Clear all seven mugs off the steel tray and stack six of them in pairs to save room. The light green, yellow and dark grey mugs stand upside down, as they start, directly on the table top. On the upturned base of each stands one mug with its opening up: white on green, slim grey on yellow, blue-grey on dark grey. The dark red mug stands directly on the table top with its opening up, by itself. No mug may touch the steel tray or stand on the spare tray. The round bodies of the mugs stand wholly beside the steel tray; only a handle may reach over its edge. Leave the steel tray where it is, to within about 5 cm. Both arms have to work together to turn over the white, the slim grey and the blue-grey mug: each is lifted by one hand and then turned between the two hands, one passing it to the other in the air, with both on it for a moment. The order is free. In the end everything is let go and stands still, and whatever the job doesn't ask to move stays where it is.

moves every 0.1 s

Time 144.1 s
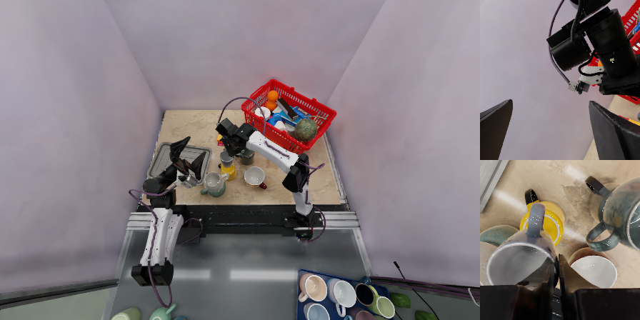C561 R491694365476590537587503549007 L462643344576466555552583480087

R501496503505501497495 L499495497
R501497504504501498495 L499495497503499500500
R500497503503501499495 L499495497
R500497502503501499495 L499495498
R499497502 L499496499
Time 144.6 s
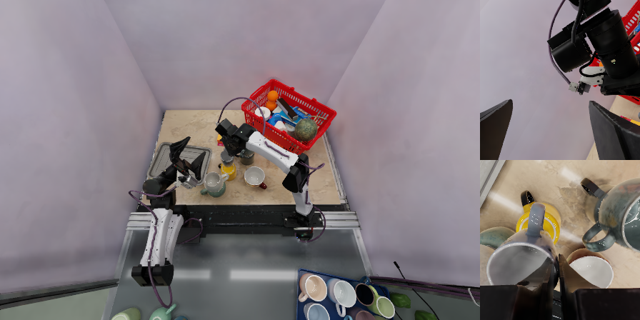C561 R492694365478589539587500549007 L462643343576465555551584482087

R498497501 L499497500
R498497500 L499498500
R498497501
R499498501
R499498501
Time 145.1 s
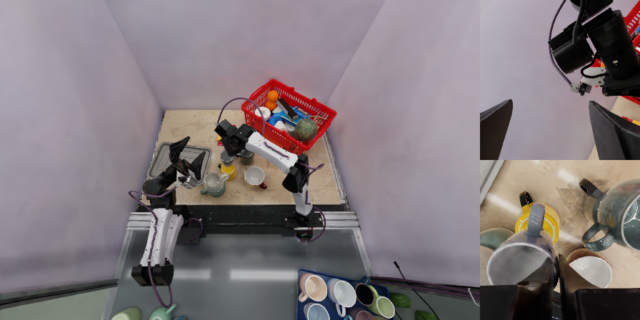C561 R492694365479589540587499549007 L461642343576465555551584482087

R499498501
R499498501
R499498501
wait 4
R495509498499500502495
R490518496499500504495
